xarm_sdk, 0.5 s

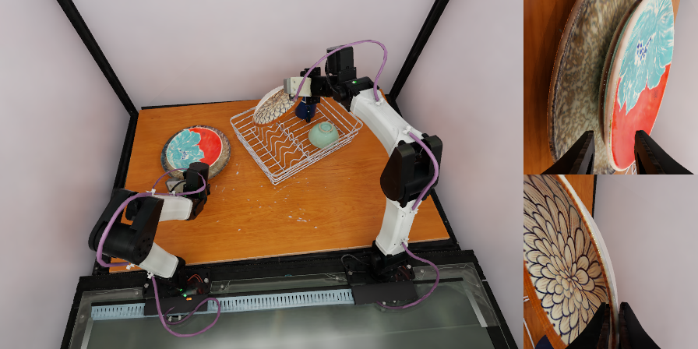R 510 -79 296, 58 68 -44, 60 1 80, 5. L 359 258 60, 82 18 -55, 53 12 84, 25. Camera -161 36 883, 52 -1 -86, -6 -100 -3
right.set_servo_cartesian([510.3, -78.5, 295.8, 118.6, -23.9, 127.1])
right.set_gripper_position(47)
left.set_servo_cartesian([359.0, 258.0, 60.0, 123.1, 0.3, 102.7])
left.set_gripper_position(243)

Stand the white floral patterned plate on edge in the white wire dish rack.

right.set_servo_cartesian([505.2, -78.9, 268.9, 112.9, -21.7, 130.1])
right.set_gripper_position(0)
left.set_servo_cartesian([369.9, 256.4, 49.3, 123.6, 0.9, 101.3])
left.set_gripper_position(233)
